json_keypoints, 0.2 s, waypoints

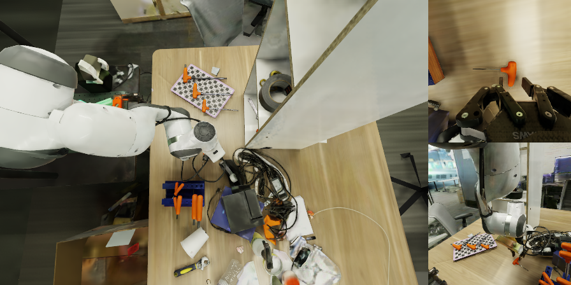R 551 -121 36, -1 -1 -100, 15 99 -1, 40. Camera 578 -281 947, 0 21 -98, 100 -2 0
{"arm": {"points": [551.1, -120.3, 155.8, 546.1, -151.0, 36.0, 554.9, -91.6, 35.5]}}

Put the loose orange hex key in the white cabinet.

{"arm": {"points": [553.4, -120.2, 136.8, 547.9, -149.7, 16.9, 557.2, -91.0, 16.7]}}
